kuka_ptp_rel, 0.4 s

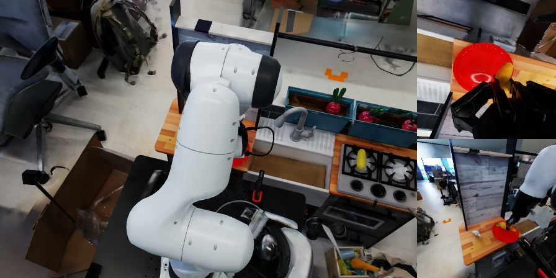R joints 2 42 -2 -138 -25 193 8, 477 65 108, 19 9 -98, -30 95 3, 21. Camera -185 -96 1265, 50 15 -85, 29 -96 0

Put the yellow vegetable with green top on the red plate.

PTP_REL {A1 -0.34, A2 0.06, A3 0.24, A4 -0.09, A5 0.15, A6 0.29, A7 -0.23}
GRIP(0.0)
